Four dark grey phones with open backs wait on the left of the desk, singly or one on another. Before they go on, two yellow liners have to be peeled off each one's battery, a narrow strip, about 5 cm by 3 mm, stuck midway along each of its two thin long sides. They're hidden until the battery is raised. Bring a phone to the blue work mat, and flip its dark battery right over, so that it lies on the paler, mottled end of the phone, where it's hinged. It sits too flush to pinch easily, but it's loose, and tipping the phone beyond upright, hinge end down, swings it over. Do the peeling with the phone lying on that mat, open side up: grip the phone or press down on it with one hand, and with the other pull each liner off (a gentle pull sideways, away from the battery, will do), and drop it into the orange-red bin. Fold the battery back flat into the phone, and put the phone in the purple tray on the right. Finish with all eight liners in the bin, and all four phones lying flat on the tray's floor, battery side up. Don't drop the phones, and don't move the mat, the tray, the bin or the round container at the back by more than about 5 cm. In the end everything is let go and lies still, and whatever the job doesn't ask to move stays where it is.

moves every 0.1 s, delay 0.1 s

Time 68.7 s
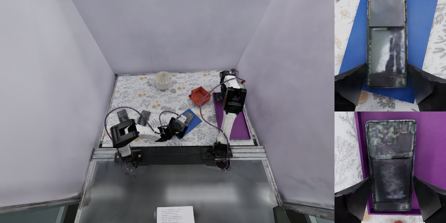C561 R607732409553585501496503400076 L508734346548559564579502439076

R502519491495499501490 L498508498
R502517491495499502490 L497507498
R502517490495499502490 L497507498
R502517490495499502490 L497507498
R501517490495499502490 L496507498
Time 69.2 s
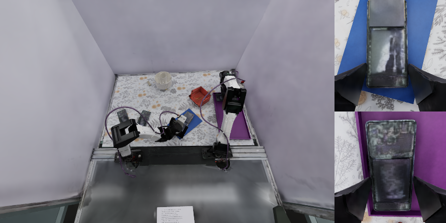C561 R607733409553585501496503400076 L508734346549559565580500439076

R501515491495499501490 L496507498499501503490
R500510495497499501490 L496506498499501503490
R499506497 L496506497499501503490
R499505497 L496506498498501503490
R499505496 L496506498498501503490
R499505496 L496506497498501503490
R499505496 L496506498498501503490
R499505496 L496506498
R499505496 L496506498
R499505496 L496505497
R499505496 L497505497
R499505496 L498504498
R499505496 L497504498
R499505496 L498504498
R499505496 L498504498
R499505496 L498504498
R499505496 L498504498
R499505497 L498504498
R499505496 L498504498
R499505496 L498504498
R499505496 L498504498
R499505496498500501514 L498504498
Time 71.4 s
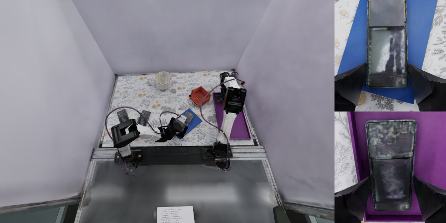C561 R608736408553585499496501400076 L508734346549559565580500440076

R499504496498500501512 L498504498
R499503497498500501511 L498504498
R498501496 L498504498
R498500496 L498504498
R498499496 L498504498
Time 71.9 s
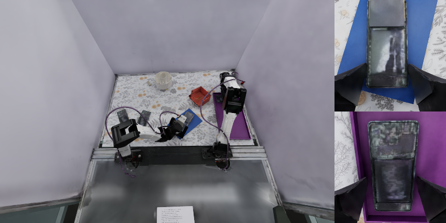C561 R608736408553585500498501400087 L508734346549559565580500440076

R498499496 L498504498
R498499496 L498504498
R498495496 L498504498
R498492496 L498504498
R498484497 L498504498
R498476500 L498504498
R496469500500500501500 L498504498
R494463501501498501500 L498504498
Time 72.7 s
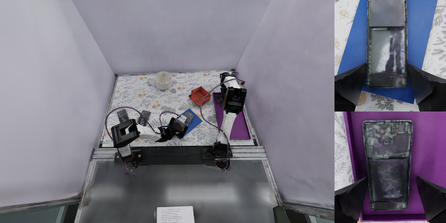C561 R608735406552585497498498400087 L508734346549559565580500440076

R487466496501492501500 L498504498
R479467493501486501500 L498504498
R468468488501476502477 L498504498
R460468488501468502477 L498504498
R453472491502461503483 L498504498
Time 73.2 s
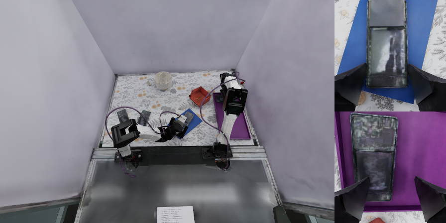C561 R604731398551586495510488401074 L508734346549559565580500440076

R451476495502457504500 L498504498
R452480495501454504500 L498504498
R453481495500452505500 L498504498
R453481494500450505500 L498504498
R452481494500449506500 L498504498
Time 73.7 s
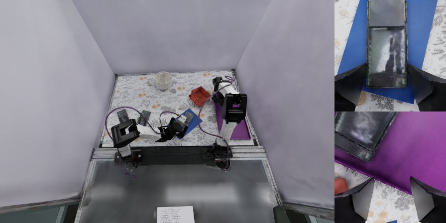C561 R588729388544589510558480421065 L508734346549559565580500440076

R451482493499447506500 L498504498
R450483493499446507500 L497504499
R449484491498445507500 L498504499
R449485489497445507500 L498504498
R448485488497446507500 L498504497
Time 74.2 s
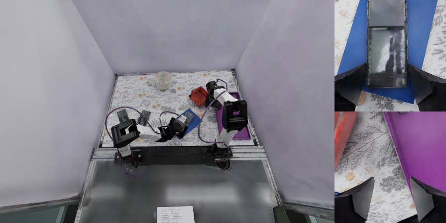C561 R572727378525594522595480478065 L508734346549559565580500440076

R447486486497447508500 L498504498
R448487483496449508500 L498504498
R448488480495450508500 L498504498
R448488478495452508500 L498504498
R448489475495454508500 L497504498
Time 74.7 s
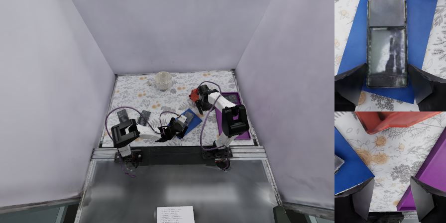C561 R557726372507597523593485533065 L508734346549559565580500440076

R450490474495458507500 L498504499
R452491475495462507500 L498504498
R459498479497470507500 L498504498
R465505481498477507500 L498504498
R474512487499486506500 L498504498
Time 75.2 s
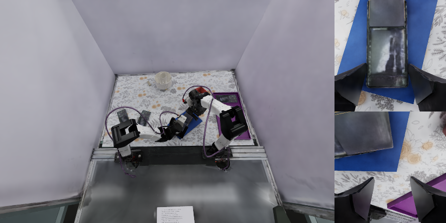C561 R543727363496599513568493573065 L508734346549559565580500440076

R476515494502492507500 L498503498
R477513504504496507500 L498503498
R476513507504498507500 L498504498
R477507510504499507500 L498504498
R478502510504499507500 L498504498
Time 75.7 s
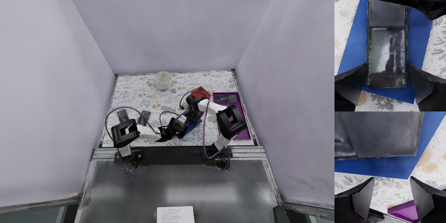C561 R540734358495599510561495579065 L508734346549559565580500440076

R480498508503500507500 L498504498
R481496506503500506500 L497504498
R482495505503500506500 L497504499
R483494505503500506500 L498504498
R483494505503500506500 L498504498
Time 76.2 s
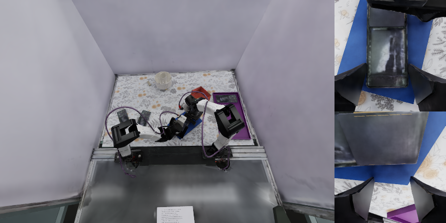C561 R539736359495599510561495579065 L508734346549559565580500440076

R484494504503500506500 L498504498
R485494504503500506500 L498504498
R489494504502501505500 L498504498
R493494505502501504500 L498504498
R496494504502501502500 L497504499
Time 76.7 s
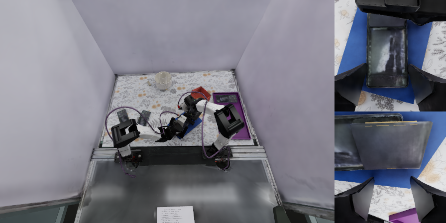C561 R535736359491599511560497580065 L508734346549559565580500440076

R497494504 L498504498
R498494504 L498504498
R499496503 L498504498
R500498501 L498504498
L498504498
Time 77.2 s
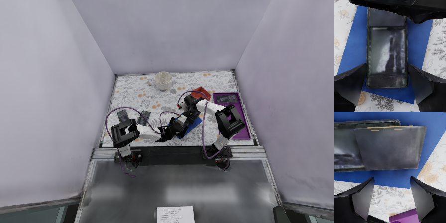C561 R534735361489599513561497579065 L508734346549559565580500440076

L498504498
L498504498
R502501499 L498504498
L498504498
L498504498
L498504498
R500501500 L498504498
R499501501 L498504498
R496501502 L498504498
R494501504500499500500 L498504498
R492502505 L498503498
R492504505 L498504498
R493506505 L498504498
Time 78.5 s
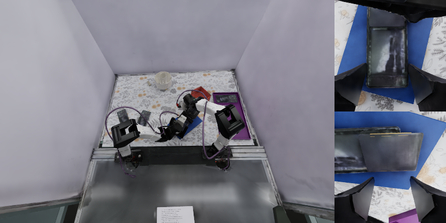C561 R532733362488598514560496580065 L508734346549559565580500440076

R495506504 L498504498
R497505502 L498504498
R499505500 L498504498
R500505499 L498504498
R501506498497500498500 L498504498
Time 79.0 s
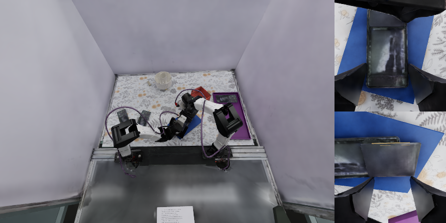C561 R530733364487598515560496580065 L508734346549559565580500440076

R501506498497500498500 L498504498
R501506498498500498500 L498504498
R502505498 L498504498
R502504498 L497504498
R502504498 L498504499
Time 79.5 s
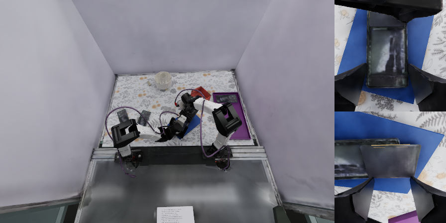C561 R530734364488598514560496580065 L508734346549559565580500440076

R502504498 L498504499
R502504498 L498504498
R502504498 L498504498
R502503498 L498504498
R502503498 L498504498
R502503497 L498504498
R502503498 L498504498
R502503498 L498504498
R502503498 L498503498
R502503498 L498504498
R502503498 L498504498
R502503498 L498504498
R502503498 L498504498
R503503497 L498504498
R504502496 L498504498
R508501493 L498504498
R513500489 L498503499
R518497485 L497504499
R522495481 L498503498
R523494480497500499500 L498504498
R520491485 L498504498
R512489494 L498504498
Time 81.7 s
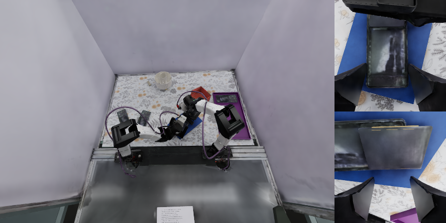C561 R534735359490599511561497579065 L508734346549559565580500440076

R508490497502498502500 L498504498
R506491499502498501500 L498504498
R506493499 L498503498
R505493499 L498504498
R505493500502499502500 L498504498
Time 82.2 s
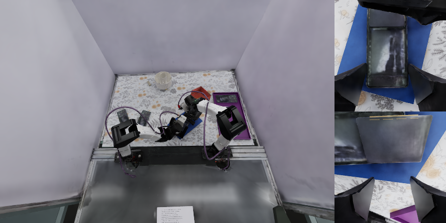C561 R536733358490599511561497580065 L508734346549559565580500440076

R504493500 L498504498
R502495500 L498504498
L498504498
R499502499 L498504498
R499502499 L498504498
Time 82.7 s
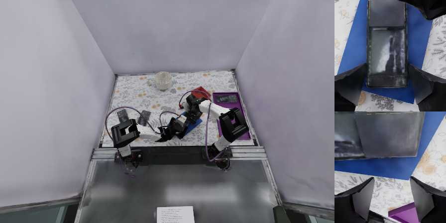C561 R537731358489598514560496580065 L508734346549559565580500440076

R499502499 L498504498
L498504498
L498504498
L498504498
L498504498
R499502501 L497504499
R498503502 L497504499
R495506504 L498504498
R492508506 L498503498
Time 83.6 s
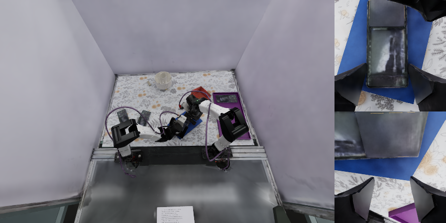C561 R537732358489599512560497580065 L508734346549559565580500440076

R489507509 L498504498
R485505512 L498504498
R485500514503500501500 L498504498
R484497515504500502500 L498504498
R485494514505501502500 L498504498
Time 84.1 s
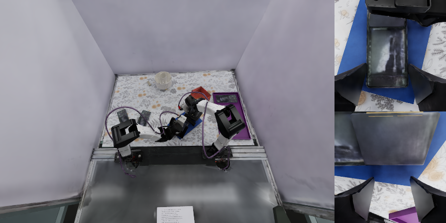C561 R537736358491599508559499580065 L508734346549559565580500440076

R488493512505501502500 L498503498
R489494511505501502500 L498504498
R490494511504501502500 L498504498
R490494510504501502500 L498504498
R491494509504501501500 L498504498
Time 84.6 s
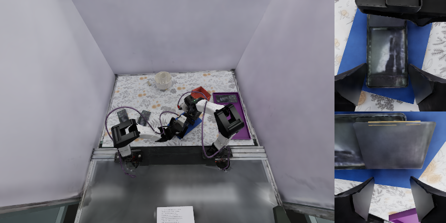C561 R535736359490599510560498580065 L508734346549559565580500440076

R495497506 L498504498
R499499503 L498504498
L498504498
L498504498
L498503498
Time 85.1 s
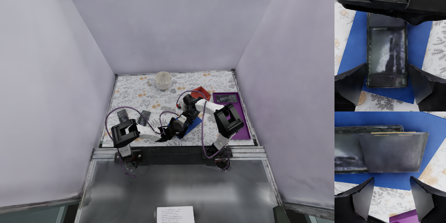C561 R533735361489599512560497580065 L508734346549559565580500440076

L498504498
L498504498
R500500501 L498504498
R499500501 L498504498
R497501503 L498504498
R495501504 L498504498
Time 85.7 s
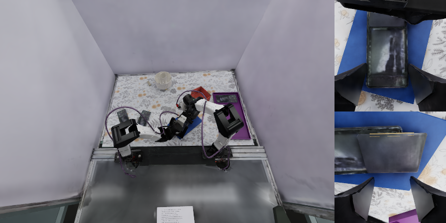C561 R533735362489599513560496580065 L508734346549559565580500440076

R494501505 L498504498
R493500504 L498504499
R494500502 L498504499
R496500500 L497504498
R496500500 L498504498
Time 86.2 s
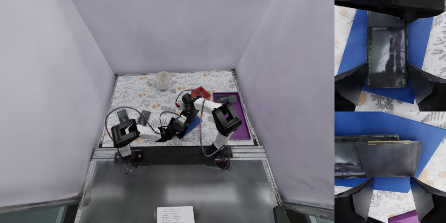C561 R531735364490599513560496580065 L508734346549559565580500440076

R496500500 L498504498
R496500500 L498504498
R496500500 L498504498
R497500500 L498504498
R497500500 L498504498
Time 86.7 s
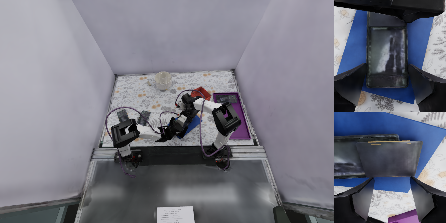C561 R531735364491599513560496580065 L508734346549559565580500440076

R497500500 L498504498
R497500500 L498504498
R497500501 L498504498
R497500501 L498503498
R497500501 L498504498
R498500500 L498504498
R498500500 L498504498
R498500500 L498504498
R497500500 L498504498
R497500500 L498504498
R497500500 L498504498
R497501499500499502500 L498504498
R497500499 L498504498
R497500499 L498503498
R497501499 L498504498
R497501499 L498504498
R497500499 L498504498
R497501499 L498504498
R497501499 L498503498
R497501499 L498504498
R497501499 L498504498
R497501499 L498504498
R498500500 L497504499
R498501499 L498504498
R498501499 L498503498
R498501499 L498504498
R498500499 L498504498
R497501499499499501495 L498504498
R496501499499499501495 L498504498
R496501499 L497504498
R496501500 L497503499
R496501500500499501492 L498504498
